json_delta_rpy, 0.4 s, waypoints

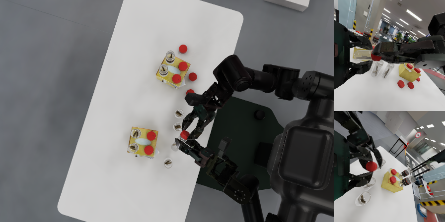R 354 31 151, 27 79 -55, 59 -59 -56, 41. L 377 59 126, 88 -28 -38, -46 -39 -80, 39. Camera 441 39 1372, 2 -6 -100, -95 -31 0

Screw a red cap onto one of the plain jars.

{"right": {"position": {"x": 1.0, "y": -0.5, "z": 2.4}, "rotation": {"roll": -3.0, "pitch": -8.6, "yaw": 6.0}, "grip": 0.57}, "left": {"position": {"x": -1.1, "y": 0.1, "z": -1.8}, "rotation": {"roll": 0.1, "pitch": 0.1, "yaw": 0.0}, "grip": 0.25}}
